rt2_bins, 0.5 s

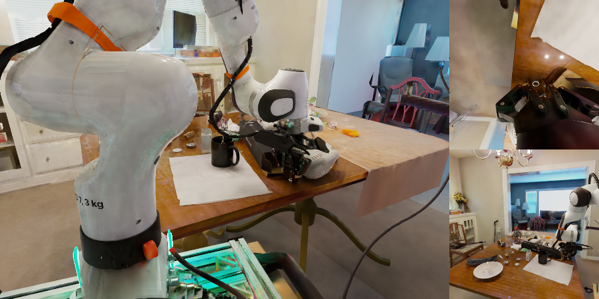R 294 -497 13, 4 -10 -99, 95 31 0, 32. Camera -403 -35 416, 89 -30 -35, -32 -95 1

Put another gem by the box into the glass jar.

0 128 128 128 127 128 128 255
